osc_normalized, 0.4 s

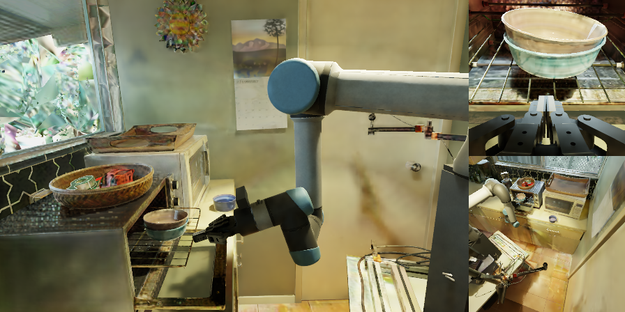R 694 15 139, 94 11 -32, 11 -99 0, 1. Camera 512 642 496, 13 -97 -21, -99 -12 -4

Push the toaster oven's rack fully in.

[0.407, 0.047, 0.024, 0.000, 0.000, 0.000, 0.99]
